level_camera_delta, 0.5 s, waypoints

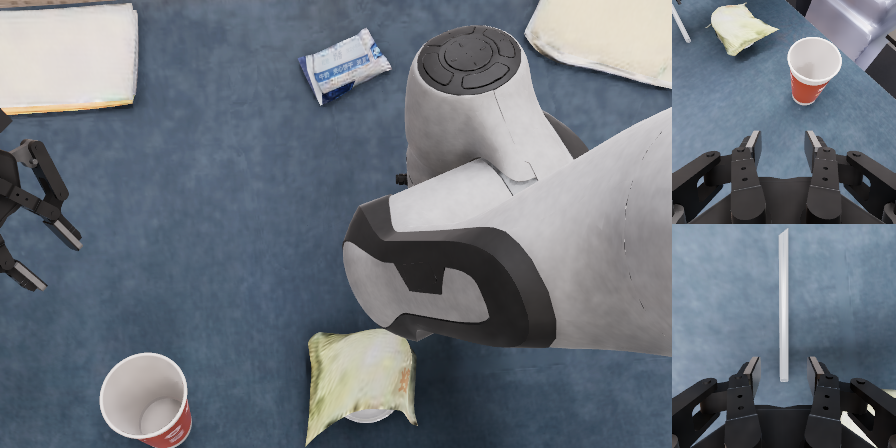R 121 759 343, 10 99 -1, -5 0 -100, 42. L -264 674 311, 48 82 -32, -55 0 -84, 40. Camera 842, 0 89 45, 100 0 0

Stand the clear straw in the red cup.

R500500500 L492501502499501499501
